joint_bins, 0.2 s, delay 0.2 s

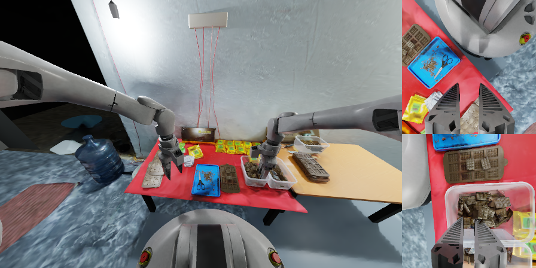R joints 52 -53 -130 -91 32 -34 57, 489 -327 58, -8 1 -100, 99 -13 -8, 33. L joints -72 43 139 -114 -17 7 -58, 442 173 142, 0 0 -100, -65 76 0, 58. Base. Camera 38 25 657, 84 1 -54, 1 -100 -1

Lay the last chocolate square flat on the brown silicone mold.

129 128 128 128 128 128 130 58 128 128 128 128 128 128 128 128 128 128 128
